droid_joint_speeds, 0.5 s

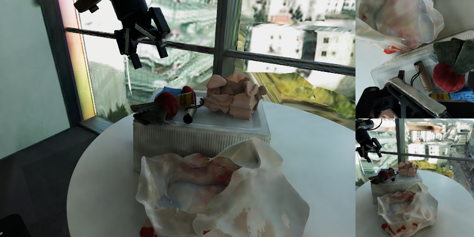R joints 26 13 7 -103 -26 104 30, 536 231 313, 7 -42 -90, -19 88 -43, 84. Camera 198 -225 466, 60 65 -47, 73 -68 0

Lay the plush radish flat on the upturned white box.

[0.00, 0.00, 0.00, 0.00, 0.00, 0.00, 0.00, 0.00]
